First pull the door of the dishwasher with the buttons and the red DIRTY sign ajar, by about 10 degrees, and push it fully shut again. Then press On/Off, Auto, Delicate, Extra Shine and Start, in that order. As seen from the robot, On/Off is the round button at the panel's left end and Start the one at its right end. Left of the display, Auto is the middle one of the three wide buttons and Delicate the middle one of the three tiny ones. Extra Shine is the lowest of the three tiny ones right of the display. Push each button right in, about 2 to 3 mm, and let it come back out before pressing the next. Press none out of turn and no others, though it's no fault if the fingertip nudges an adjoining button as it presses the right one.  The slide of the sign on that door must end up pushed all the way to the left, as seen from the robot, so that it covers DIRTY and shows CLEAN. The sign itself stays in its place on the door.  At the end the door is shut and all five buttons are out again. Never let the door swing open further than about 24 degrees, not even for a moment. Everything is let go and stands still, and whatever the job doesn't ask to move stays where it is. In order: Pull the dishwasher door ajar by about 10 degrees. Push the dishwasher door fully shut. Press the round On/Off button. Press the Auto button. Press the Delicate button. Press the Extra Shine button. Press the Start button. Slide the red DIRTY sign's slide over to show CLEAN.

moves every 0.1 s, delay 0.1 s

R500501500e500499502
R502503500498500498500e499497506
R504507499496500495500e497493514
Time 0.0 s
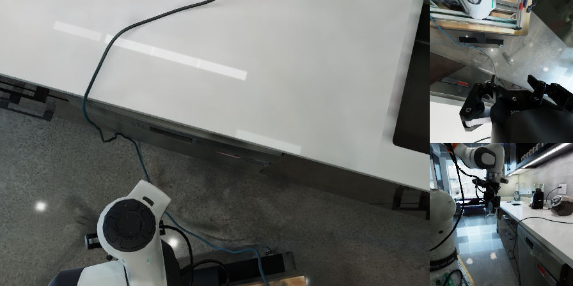C582 R457730233480597489405478480088e509635131

R507511499493500490500e495489524
R509514499490501486500e493485536
R510516500488501482500e489481547
R512518502486501478500e485480559
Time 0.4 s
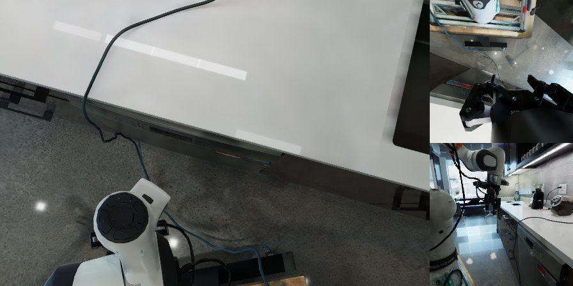C582 R460734232488598484403485481088e508633135

R515520505485501474500e480480569
R518522509485501470500e474482578
R521524513485501466500e467486586
R523526518487501463500e461491592
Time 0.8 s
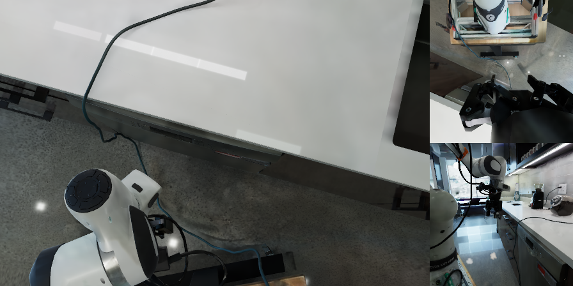C582 R465741232512596473402507482088e504629150

R524527523489500459500e454499596
R525528529492499456500e448508598
R524528534496497454500e442518598
R522529540500495453500e437529596
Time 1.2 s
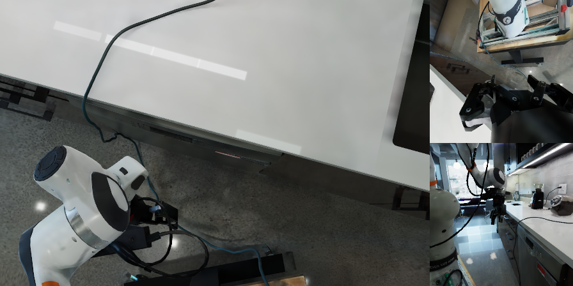C582 R474750236547582466412542479088e493628173

R518529545504493452500e432541592
R514530550508491452500e428552586
R510531554512488452500e426562578
R504533557516485454500e426572570
